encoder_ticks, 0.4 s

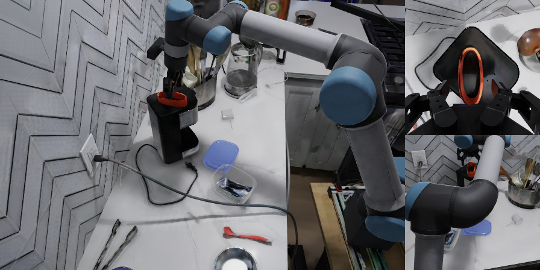R joints -203 -58 55 -95 -88 -13, 748 -159 313, 13 -3 -99, -17 -98 0, 68. Camera 500 686 976, 12 -69 -71, -99 -17 -1
-259,1392,2673,968,1044,1905,68

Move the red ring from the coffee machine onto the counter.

-258,1398,2686,949,1045,1905,68
